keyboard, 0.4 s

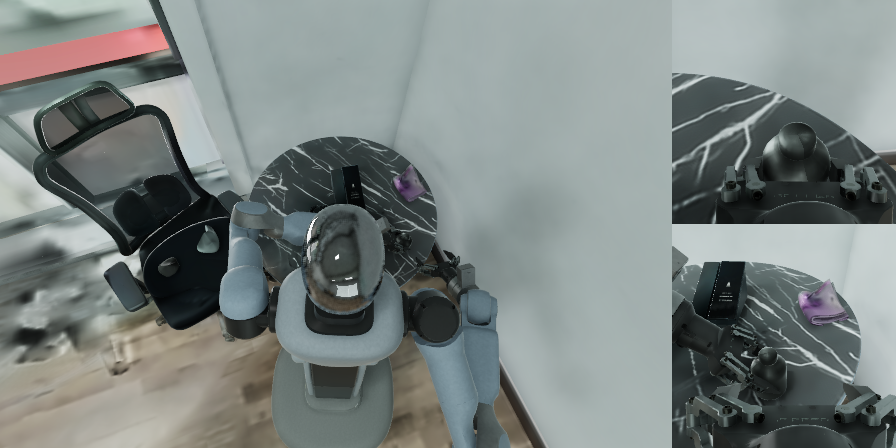R 346 1128 481, -22 58 78, 96 1 26, 103. L 296 1247 583, 74 65 19, 25 0 -97, 62. Camera 1282, 1 88 47, 100 -1 0

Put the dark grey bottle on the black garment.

L> a36 r69 s4 x41
